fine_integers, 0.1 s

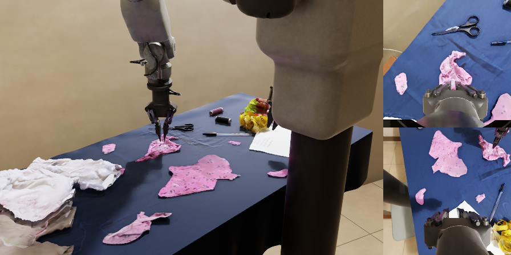R 256 -188 91, 9 37 -93, 97 -25 0, 23. L 501 22 36, 6 -7 -100, -75 -66 0, 12. Camera -498 880 625, 66 -65 -39, -70 -71 0
25572,-18828,9104,-22671,-17594,-4476,2294,50141,2204,3586,28210,-12864,1327,1214

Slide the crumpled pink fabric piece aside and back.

25588,-18829,9109,-22681,-17599,-4504,2196,50644,2293,3280,28146,-12991,1336,1174
